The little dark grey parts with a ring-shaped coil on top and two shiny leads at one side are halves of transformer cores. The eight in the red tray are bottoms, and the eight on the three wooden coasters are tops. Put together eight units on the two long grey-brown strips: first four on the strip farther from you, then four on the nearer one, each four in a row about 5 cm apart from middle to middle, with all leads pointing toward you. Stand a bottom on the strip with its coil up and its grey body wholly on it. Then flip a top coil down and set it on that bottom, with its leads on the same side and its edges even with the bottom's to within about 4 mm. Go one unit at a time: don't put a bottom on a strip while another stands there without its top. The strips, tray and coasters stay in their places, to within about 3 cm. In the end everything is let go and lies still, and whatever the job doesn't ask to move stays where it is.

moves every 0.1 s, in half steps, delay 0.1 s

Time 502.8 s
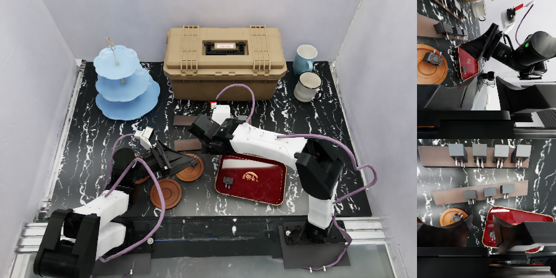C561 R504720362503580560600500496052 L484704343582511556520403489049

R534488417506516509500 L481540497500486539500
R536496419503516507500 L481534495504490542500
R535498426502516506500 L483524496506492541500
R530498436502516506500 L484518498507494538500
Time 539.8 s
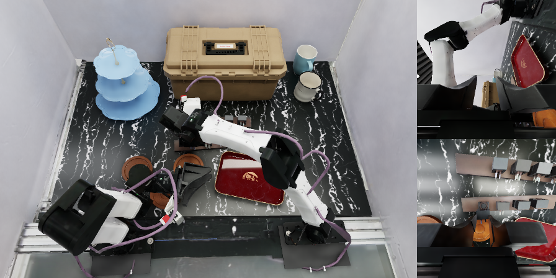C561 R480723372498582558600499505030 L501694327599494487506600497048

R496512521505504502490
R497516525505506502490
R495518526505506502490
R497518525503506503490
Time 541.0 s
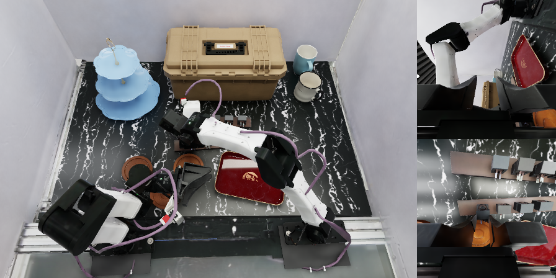C561 R480727373500581559600497504030 L501694327599494487506600497048

R497502514502504506490
R498504512
R498502505
hold
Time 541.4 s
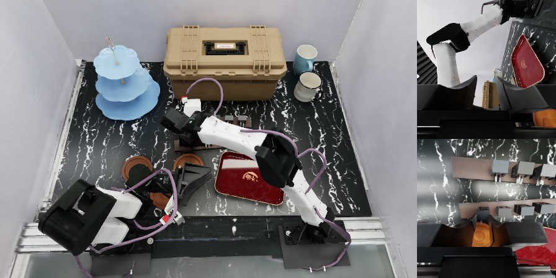C561 R480727376499580560600499503030 L501694327599494487506600497048

hold
hold
hold
R499500498499500498518
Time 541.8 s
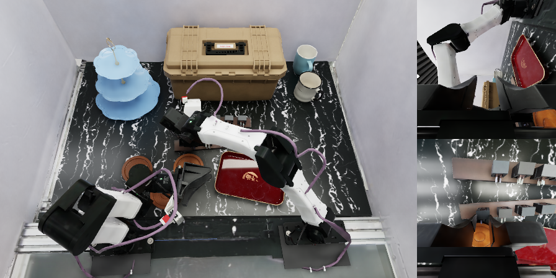C561 R479727376499580560600500502030 L501694327599494487506600497048

R499500498499500498518
R501500497499500498516
hold
R502494499
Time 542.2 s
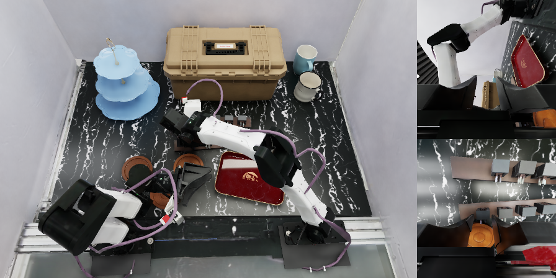C561 R479728376499580560600499502047 L501694327599494487506600497048

R503494501
R501494502
R501476502503498501500
R497460503504498505500
R499448503506496504500
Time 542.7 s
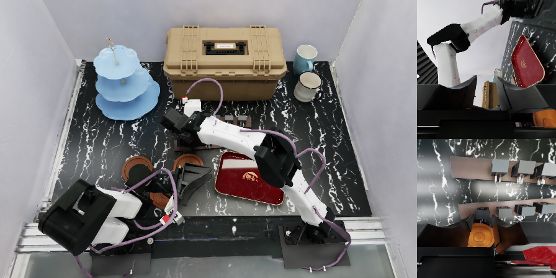C561 R480727376500580560600499502047 L501694327599494487506600497048

R499436503507496506500
R497430503507496506500
R499424503507496506500
R520404481503498503500
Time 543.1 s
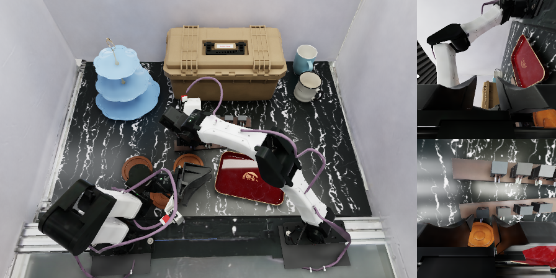C561 R479724376499580560600499502047 L501694327599494487506600497048

R546390458500500500500
R546404460
R532424472
R518462480
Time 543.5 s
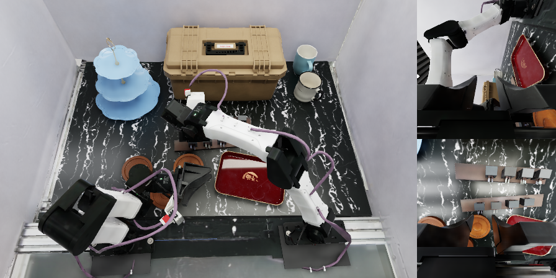C561 R484711373499579561600501501047 L501694327599494487506600497048

R511494485
R507500486
R506498487
R504496488
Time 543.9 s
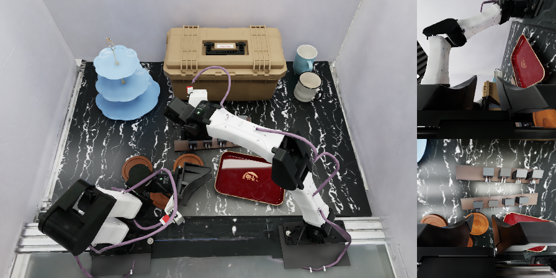C561 R485712372500580560600499501047 L501694327599494487506600497048

R501492491
R498486494
R499486496
R497488499
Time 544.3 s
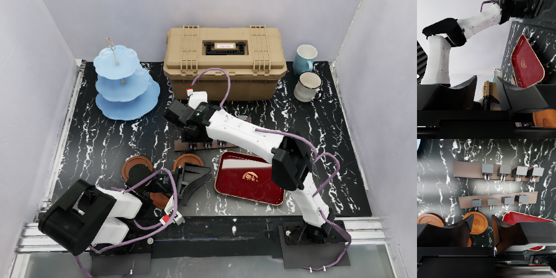C561 R485711371500580560600498502047 L501694327599494487506600497048

R498492501
hold
R498504501
hold
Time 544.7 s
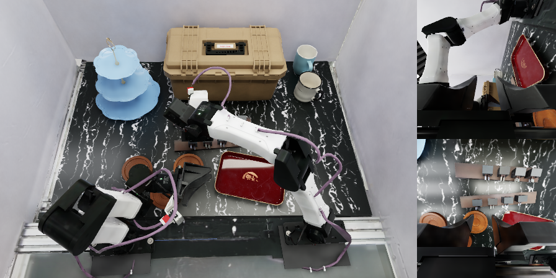C561 R485710371500580560600499502047 L501694327599494487506600497048

hold
hold
hold
hold
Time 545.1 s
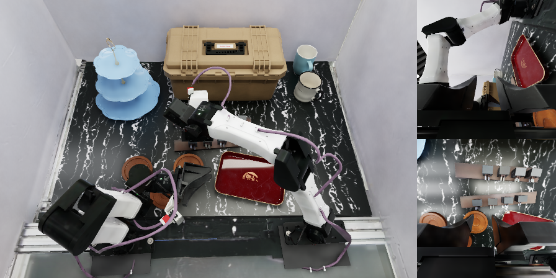C561 R485710371500580560600499502047 L501694327599494487506600497048

hold
hold
hold
hold
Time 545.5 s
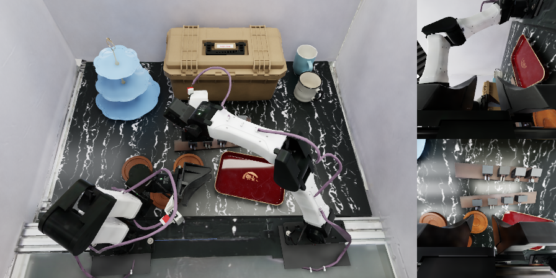C561 R486710371500580560600499502047 L501694327599494487506600497048

hold
hold
hold
hold
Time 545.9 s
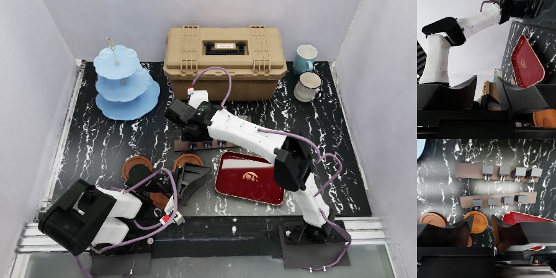C561 R485710371500580560600499502047 L501694327599494487506600497048

done
